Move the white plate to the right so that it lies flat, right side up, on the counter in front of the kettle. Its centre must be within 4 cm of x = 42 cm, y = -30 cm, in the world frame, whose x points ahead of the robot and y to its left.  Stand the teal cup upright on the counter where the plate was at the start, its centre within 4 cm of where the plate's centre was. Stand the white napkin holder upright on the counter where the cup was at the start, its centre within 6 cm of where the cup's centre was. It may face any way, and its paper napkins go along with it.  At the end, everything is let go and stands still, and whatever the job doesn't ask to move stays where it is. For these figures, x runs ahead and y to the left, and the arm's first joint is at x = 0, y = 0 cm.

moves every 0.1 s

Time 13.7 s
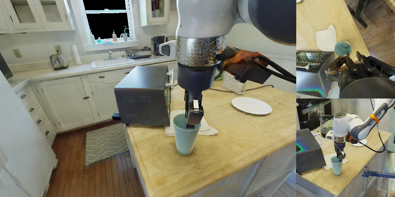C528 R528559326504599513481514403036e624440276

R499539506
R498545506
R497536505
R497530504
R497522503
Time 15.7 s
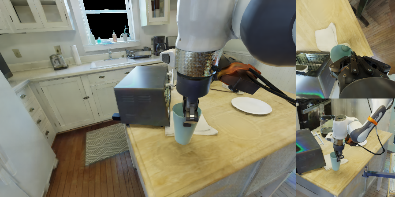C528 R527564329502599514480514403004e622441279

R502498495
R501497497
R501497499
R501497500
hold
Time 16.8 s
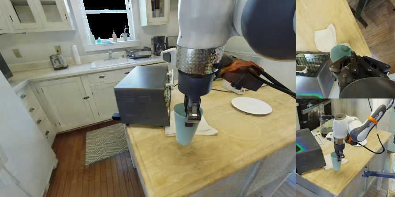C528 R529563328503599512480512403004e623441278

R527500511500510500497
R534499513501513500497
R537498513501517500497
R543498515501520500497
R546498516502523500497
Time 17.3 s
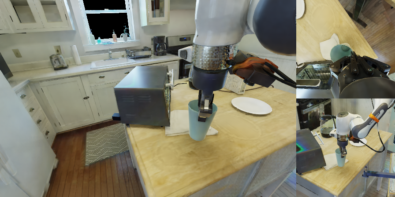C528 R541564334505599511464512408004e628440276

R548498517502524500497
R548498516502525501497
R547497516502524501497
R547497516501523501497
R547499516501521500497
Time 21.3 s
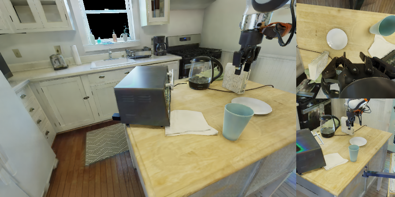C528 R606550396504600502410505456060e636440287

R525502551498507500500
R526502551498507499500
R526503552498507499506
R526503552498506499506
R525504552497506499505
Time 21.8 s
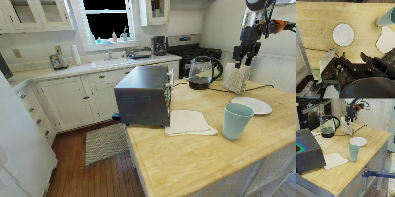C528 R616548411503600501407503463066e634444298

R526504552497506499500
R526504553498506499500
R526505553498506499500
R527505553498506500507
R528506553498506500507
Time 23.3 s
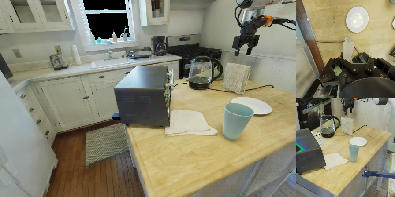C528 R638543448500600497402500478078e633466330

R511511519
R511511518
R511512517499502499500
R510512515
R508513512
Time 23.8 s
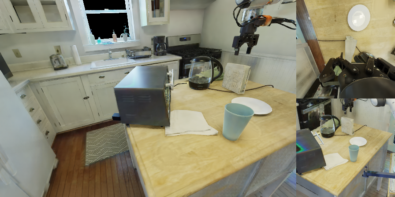C528 R640543451501600496402500478078e634470333

R506513510
R505513508
R505512507
R506512506
R505511506
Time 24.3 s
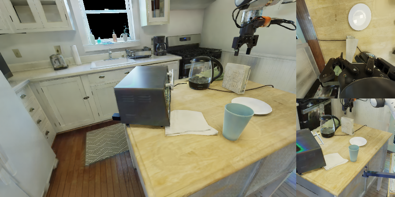C528 R641544453501600496402500479078e634472335

R503508504
R500504503
hold
R498498500
R499497499
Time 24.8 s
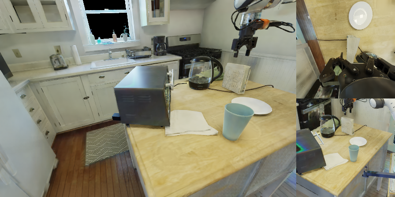C528 R642546454501600496402500479078e635474337

R500498498
R501500498
R501500498
R501500498
R501500498
R501500498
R501500498
R499507500
R498515503499501500500
R498528505
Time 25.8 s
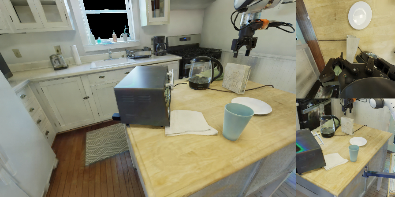C528 R641546454501600495402500480078e635474337

R498539507498502499500
R499548507
R500552508
R500544509
R501536507
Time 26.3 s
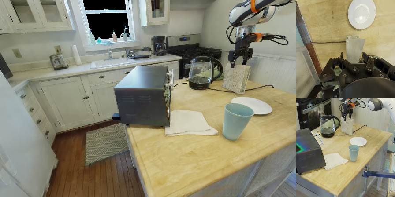C528 R641563453502600491402500481078e634479340

R501529506503500500500
R500519506503500501460
R500512506503500501460
R499507506504500501460
R499505507504500501460
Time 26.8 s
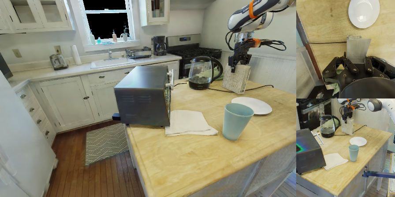C528 R641569453502600491402500482057e634481341

R499505506503500501460
R499504505503500501460
R499503506503500501460
R499503506503500501460
R499495505503500501460
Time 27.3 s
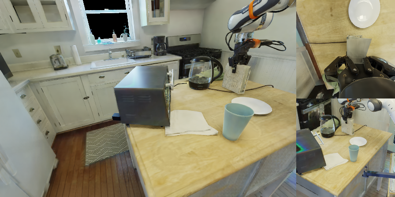C528 R641569453502600491402500482041e634481341

R499487505503500501490
R499474505
R499460505
R499453505
R499450503
R500460499
R500471498
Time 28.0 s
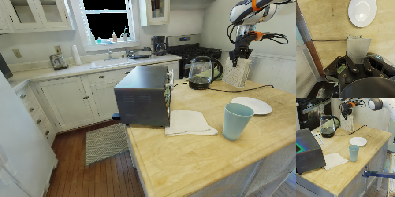C528 R641559455501600495402500482041e635478340

R500480498
R500485498
R500486498
R500486498
R500487499
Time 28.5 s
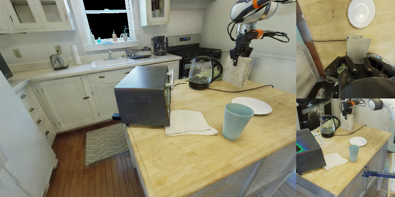C528 R641557455501600494402500482041e635478339

R501489500
R501493500
R501497500
hold
R501502499
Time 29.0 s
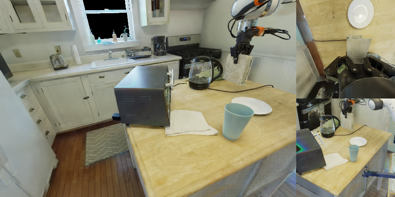C528 R641554455501600494402499482041e635477339

R500502499
R500502500
R500502500
R500502500
R500502500
R500502500
R500502500
R499498485500498499490
R498493472500497499490
R497491471501496499490
R494484464502495500490
R491480459502493500490
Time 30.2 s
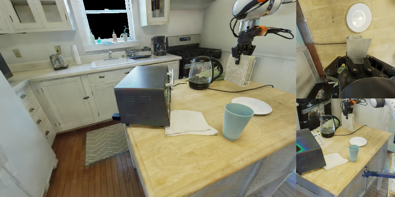C528 R640554449501600492402500481041e634472335

R487478454502492500490
R484478452503491500490
R479478453503490501490
R476479454503489501490
R473479457503489501490
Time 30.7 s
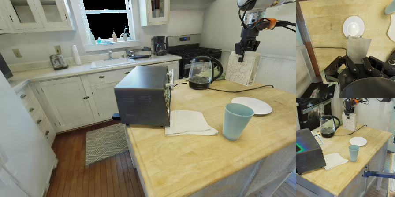C528 R632546433501600491404499473041e632457320

R472480460504489501490
R470480462504489501490
R469480464505489501490
R468480465505488500490
R468480466505488500490
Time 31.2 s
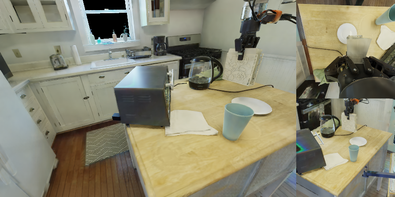C528 R620540419501600492407498463041e632448308

R468481466505488500490
R467482466505489501490
R468482467505489501490
R468483467505489501490
R468484468505489501490
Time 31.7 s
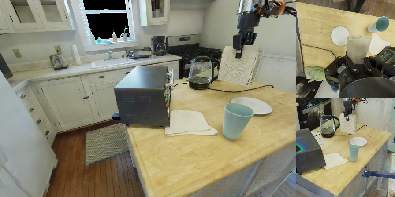C528 R608535406501600492412497452041e633443297

R468485468505489500490
R468486468505489500490
R467487468505489500490
R468488469505489501490
R467489469505489501490
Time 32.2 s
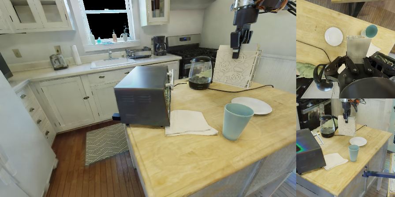C528 R595532393502600492419497441041e635441287

R467490469505489501490
R467491470506490501490
R467493470506490501490
R466494470506490501490
R467494470506490501490
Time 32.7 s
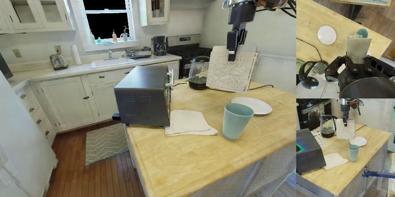C528 R582531380502600493427497431041e636439280

R466494471506490501490
R465494471506490502490
R465494472505490502490
R465494471505491502490
R464494471505491503490
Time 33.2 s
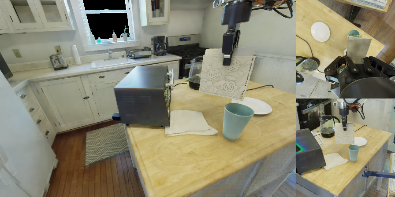C528 R571531368503600494436498424041e637439275

R463494471505491503490
R462494471505491503490
R461493470504491504490
R461493470504492504490
R461494470504492504490
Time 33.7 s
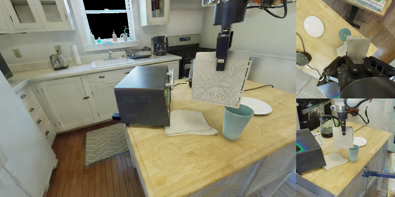C528 R558531354504600496446499416041e637438272

R461495470504492504490
R461502472503493504490
R461508474503493505490
R462517478503493505490
R463524482502493504490
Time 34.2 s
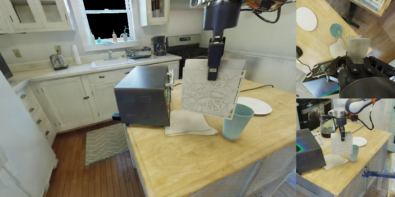C528 R547533343503600498454500411041e636439271

R463532487502493504490
R463536491502494504490
R464538495502494504490
R466538497502494503490
R468539498502494503490
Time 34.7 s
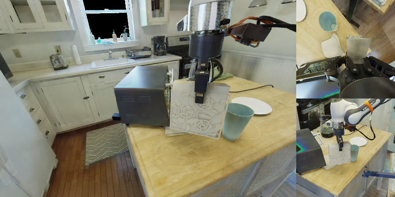C528 R537549337502600498461499408041e629440276

R472540500502496503490
R476542501503497503490
R481540503503498502490
R485538503503499502490
R487527504503499503490
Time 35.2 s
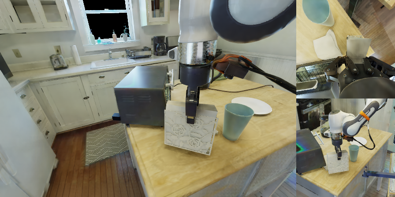C528 R532566336503600497463499407041e621442283

R489518504503499503490
R490510504503499503490
R490506504503499503490
R491502504503499503536
R491502503503499503536
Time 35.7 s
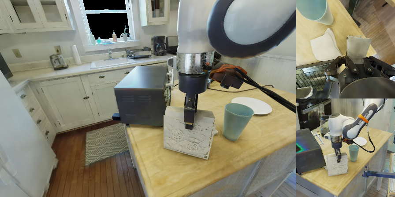C528 R531570336502600498463499407045e618443285

R491502503503499503536
R492502502502499502529
R494501502502499502521
R494500501502499502512
R495492501
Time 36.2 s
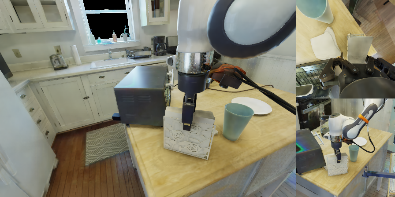C528 R530569337501600499464499407078e619443285

R496484500
R496470500
R498458499
R503451496
R507448493
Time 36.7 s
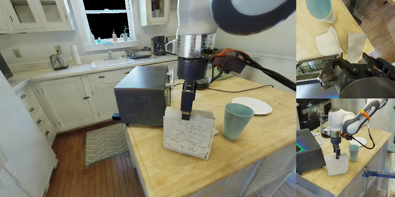C528 R529558338500600501463501407078e623441281

R514449488
R519451483
R516466485
R511481489
R507494492498498500500
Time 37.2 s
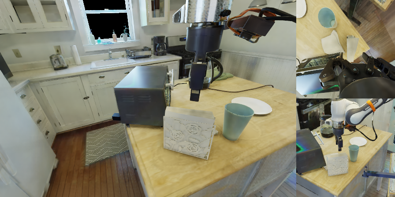C528 R533543335499600502462502407078e630439274

R505503493497498499500
R504505494497498499500
R503504494497498499500
R502502496
R501501498
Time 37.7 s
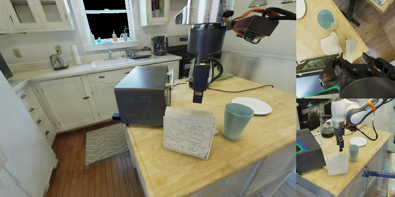C528 R534544334500600500463500407078e631439273

hold
hold
hold
hold
hold
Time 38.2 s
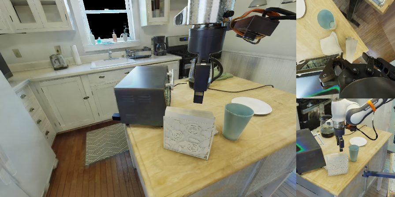C528 R535544334500600500464500407078e631439273

hold
hold
hold
hold
hold
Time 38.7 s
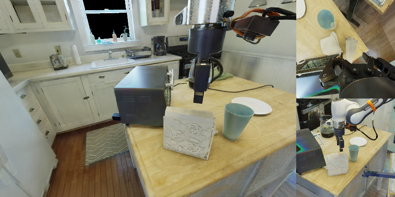C528 R535544334500600500464500407078e631439273

hold
hold
hold
hold
hold
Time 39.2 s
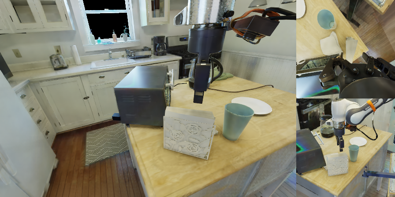C528 R535544334500600500464500407078e631439273

hold
hold
hold
hold
hold
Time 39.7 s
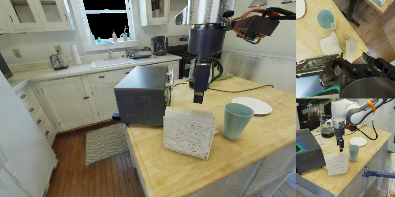C528 R535544334500600500464500407078e631439273

done
